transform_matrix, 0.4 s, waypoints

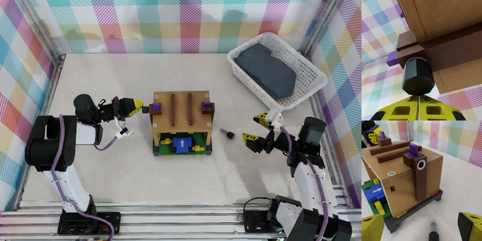R 261 -227 190, 59 78 -21, 80 -60 1, 68. L 364 140 178, 28 -96 1, 33 9 -94, 0. Camera -159 -6 967, 50 1 -87, -1 -100 -1
right matrix: 0.124 0.799 0.589 0.261 0.174 -0.602 0.779 -0.227 0.977 0.006 -0.214 0.190; gripper: 0.068
left matrix: -0.901 0.334 0.276 0.364 -0.262 0.088 -0.961 0.140 -0.345 -0.939 0.008 0.178; gripper: 0.000

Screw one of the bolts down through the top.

right matrix: 0.125 0.799 0.588 0.261 0.175 -0.601 0.780 -0.227 0.977 0.006 -0.215 0.190; gripper: 0.069
left matrix: -0.936 0.249 0.251 0.359 -0.244 0.059 -0.968 0.137 -0.255 -0.967 0.005 0.177; gripper: 0.059
